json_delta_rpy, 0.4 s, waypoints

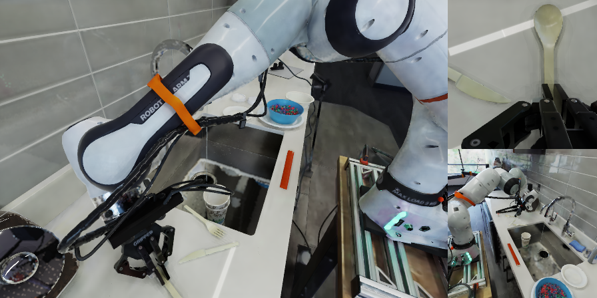R 476 404 186, -54 20 -82, 34 94 0, 10. Camera 302 552 685, 28 -75 -60, -92 -39 6

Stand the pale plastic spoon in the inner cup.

{"arm": {"position": {"x": 4.7, "y": -28.0, "z": 61.2}, "rotation": {"roll": -5.2, "pitch": -3.3, "yaw": -4.3}, "grip": 0.00}}
